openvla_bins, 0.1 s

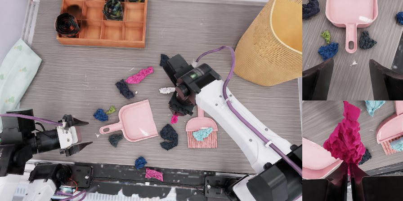R 88 36 672, 0 20 98, 89 45 -10, 4. L -204 105 623, 81 -12 57, 28 94 -18, 57. Camera 751, 0 -18 -98

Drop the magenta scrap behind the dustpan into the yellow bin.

128 128 128 128 128 128 0 128 128 128 128 128 128 164
